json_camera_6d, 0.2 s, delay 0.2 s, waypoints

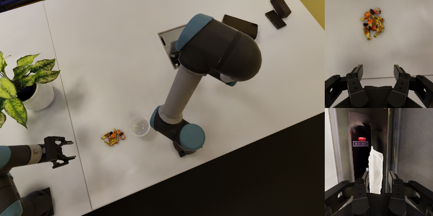R 224 -379 1065, -20 -25 95, -31 -90 -30, 38. L -440 204 776, 36 15 92, 31 91 -27, 60. Camera 941, 0 -28 -96
{"right": {"position": [0.224, -0.379, 1.065], "rotation": [-0.929, 0.356, -0.101, -0.313, -0.901, -0.301], "gripper": 0.038}, "left": {"position": [-0.440, 0.204, 0.776], "rotation": [0.879, -0.383, -0.284, 0.309, 0.912, -0.271], "gripper": 0.060}}

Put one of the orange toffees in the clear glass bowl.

{"right": {"position": [0.224, -0.375, 1.043], "rotation": [-0.930, 0.352, -0.100, -0.308, -0.900, -0.309], "gripper": 0.046}, "left": {"position": [-0.440, 0.205, 0.775], "rotation": [0.879, -0.385, -0.280, 0.311, 0.910, -0.274], "gripper": 0.060}}
